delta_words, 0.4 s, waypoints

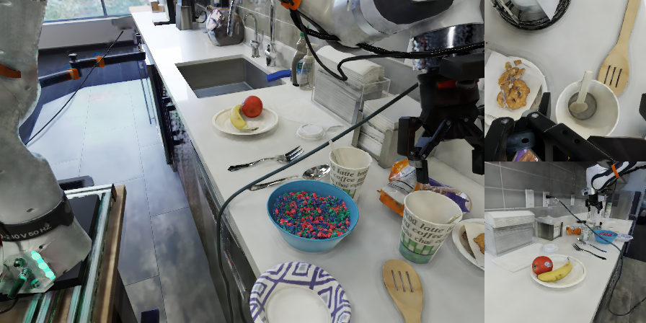R 311 301 392, 11 90 -41, -99 7 -12, 88. Camera 485, -2 55 84, 100 4 0

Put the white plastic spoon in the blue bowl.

R right 1 down 18 near 9 tipaway 0 close 40
